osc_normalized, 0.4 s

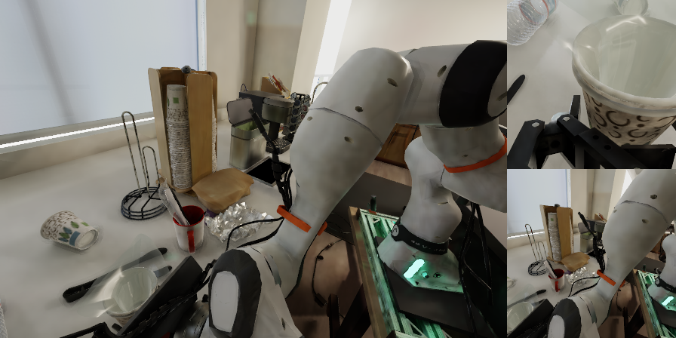R 632 390 56, 89 -14 -43, -16 -99 0, 82. Camera 381 555 528, 20 -86 -48, -96 -27 10

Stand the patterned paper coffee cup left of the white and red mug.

[-0.024, -0.004, 0.000, 0.000, -0.003, 0.003, -0.99]
